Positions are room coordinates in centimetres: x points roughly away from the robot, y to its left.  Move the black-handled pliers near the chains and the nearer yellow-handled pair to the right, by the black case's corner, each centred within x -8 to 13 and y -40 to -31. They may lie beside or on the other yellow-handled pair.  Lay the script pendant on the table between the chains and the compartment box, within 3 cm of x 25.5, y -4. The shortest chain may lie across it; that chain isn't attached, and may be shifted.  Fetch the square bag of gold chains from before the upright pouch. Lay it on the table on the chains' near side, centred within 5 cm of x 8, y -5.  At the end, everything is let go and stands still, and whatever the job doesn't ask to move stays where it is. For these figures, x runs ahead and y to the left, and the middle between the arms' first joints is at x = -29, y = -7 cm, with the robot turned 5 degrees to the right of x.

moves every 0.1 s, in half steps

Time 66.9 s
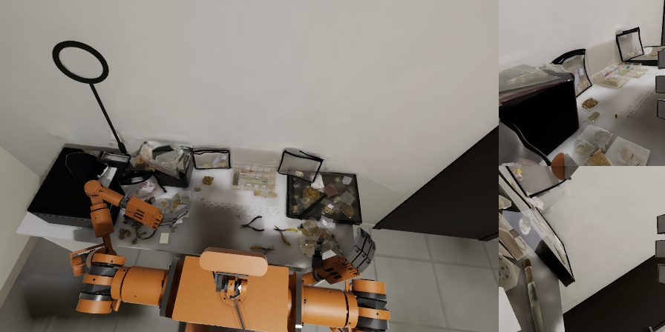C558 R608806343507534594400499508114e599805253 L400802386509534594594467503121e359789316

R496498500500500500460
R488500497500498500460 L504498502
R486502497498498500485 L504498502
R486500497498498500477 L504498502
R488500499500498500506 L504498502
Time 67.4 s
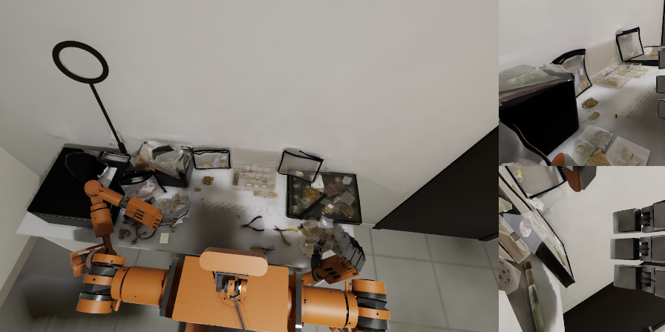C558 R607805343507534594400499508053e598805253 L400802386509534594594467503121e359789316

R488502499
R490502497
R490500497
R490500499
R492502499
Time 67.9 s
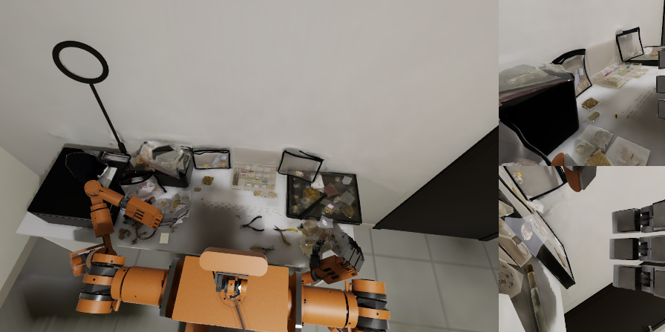C558 R606805343507534594400498508053e597805254 L400802386509534594594467503121e359789316

R492502497
R490502497
R490502499
R492502499
R492502497
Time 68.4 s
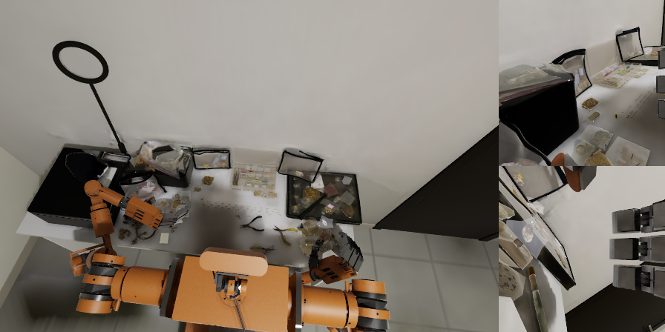C558 R604804343507534594400498509053e596805254 L400802386509534594594467503121e359789316

R492500497
R492500499
R492502499
R490502497
R492502497
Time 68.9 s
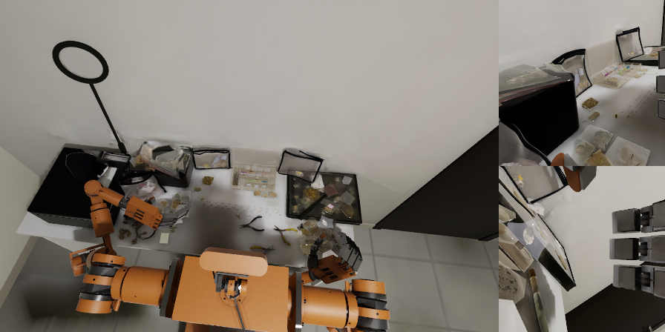C558 R603804343507534594400498509053e596805253 L400802386509534594594467503121e359789316

R496502498
R496502498
R496504498
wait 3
R496500502498498498500e501500494
R487504509492492497500e507498485
R476508517485484495500e513496473
R462510522479478492500e518494462
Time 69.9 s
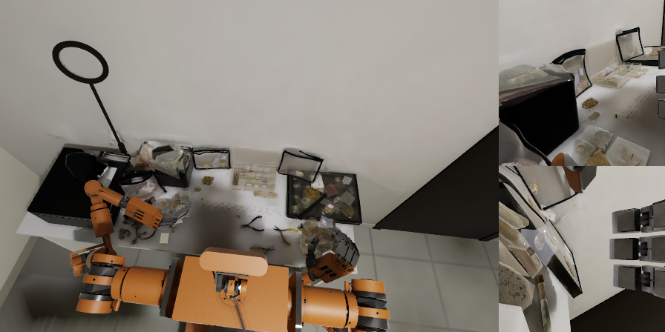C558 R598805346500541591400502499053e597804249 L400802386509534594594467503121e359789316

R448514523475472486500e523490451
R436518518472468483500e527486445
R425522512468466481500e530482439
R418524502468464479500e532478437
R415526490469464475500e532474439
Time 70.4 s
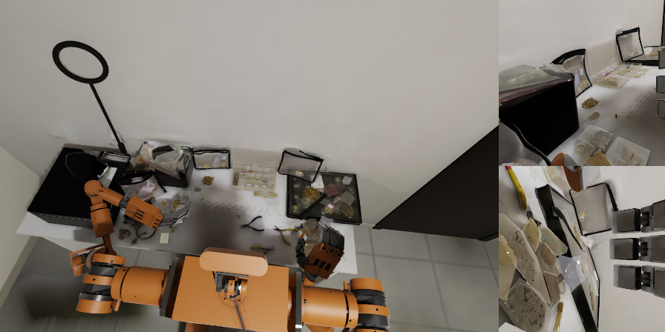C558 R579810349484565574407514467053e604800235 L400802386509534594594467503121e359789316

R416526482469466473500e532472441
R423526475471470475500e529472447
R431524471476474478500e525472453
R445522469482478480500e521476464
R459516474486482483500e515480472
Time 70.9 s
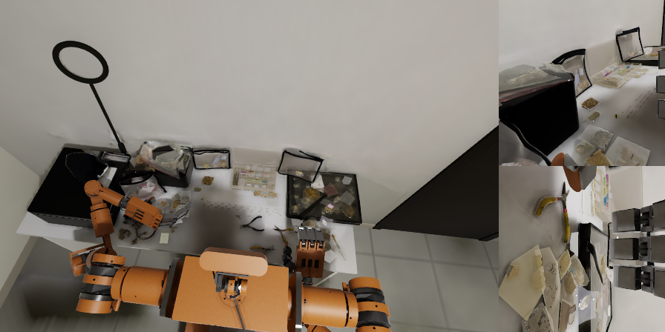C558 R561816343484583553422522442053e611794223 L400802386509534594594467503121e359789316

R478510484491490491500e510488483
R491504495e503496494
hold
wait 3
R498502502e500500500
R488504505498496498500e500502502
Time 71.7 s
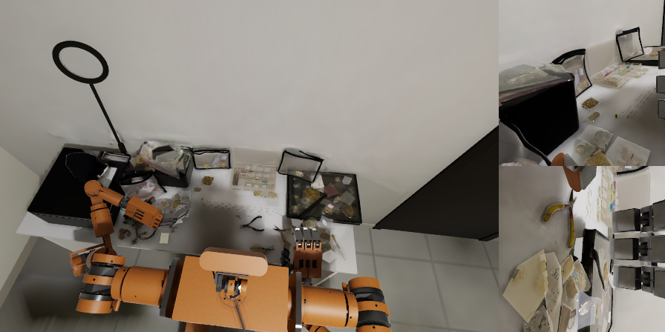C558 R559817342485585550424523438053e612792221 L400802386509534594594467503121e359789316

R475504511494492497500e502502504
R464506518491488495500e501504506
R454506521489484493500e499506510
R446506521489482489500e501506512
R442506520487480487500e499508514
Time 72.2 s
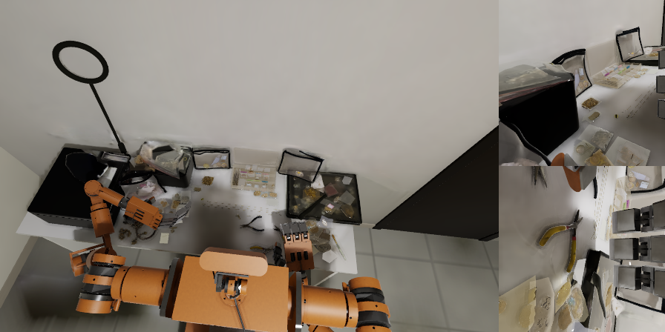C558 R547819346484591539435521427053e612793223 L400802386509534594594467503121e359789316

R437506516485478487500e499508514
R437508512486478485500e500508516
R437508508486476483500e500510518
R440508502486476481500e500508518
R445508495486476479500e500508518
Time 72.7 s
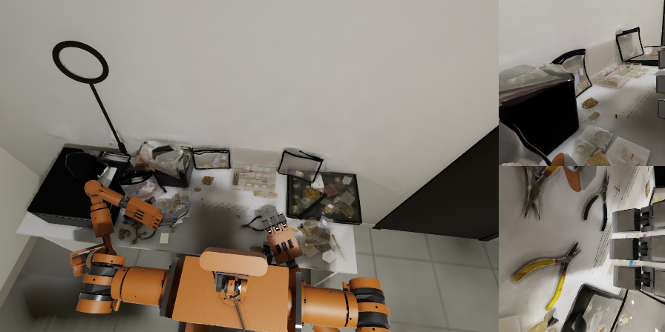C558 R531821347492597524456518412053e612796227 L400802386509534594594467503121e359789316

R453510491486476479500e500508518
R461508488486476477500e500508518
R468510483488480477500e500508516
R476508482490482479500e500506516
R482508480488482481500e500506516
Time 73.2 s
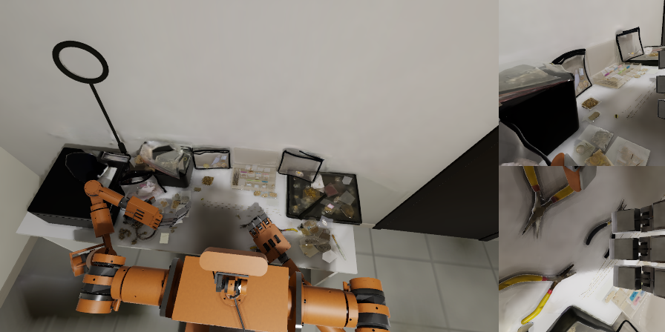C558 R522823343509599513478514404053e612797231 L400802386509534594594467503121e359789316

R490508481490484481500e499506514
R492506483492486485500e501504512
R497506486497490486500e501504510
R499504490497494490500e501502506
R501502494497496494500e500502504
